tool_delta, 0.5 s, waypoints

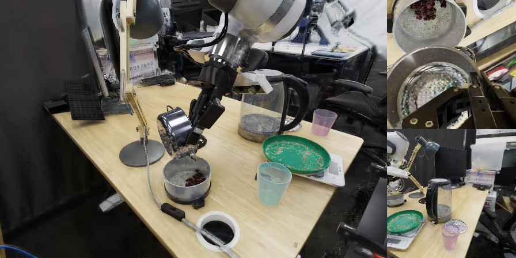R -7 234 380, -40 81 -43, 35 -30 -89, 9. Camera 406, -1 49 87, 100 2 0

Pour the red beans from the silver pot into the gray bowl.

R535420465527541486491
